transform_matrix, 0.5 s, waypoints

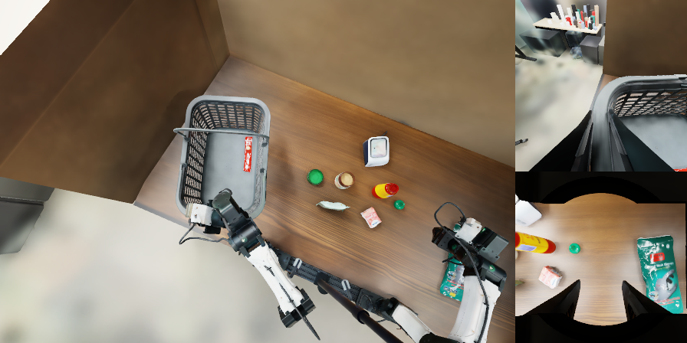R 329 -297 190, 41 -2 -91, -6 -100 0, 62. L 38 522 287, -24 82 -53, 96 28 0, 20. Camera 92 328 1199, 17 7 -98, 41 -91 0
right matrix: 0.911 -0.064 0.408 0.329 -0.059 -0.998 -0.024 -0.297 0.409 -0.002 -0.913 0.190; gripper: 0.062
left matrix: -0.146 0.959 -0.242 0.038 0.506 0.282 0.815 0.522 0.850 -0.004 -0.527 0.287; gripper: 0.020

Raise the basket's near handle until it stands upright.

left gripper: 0.018
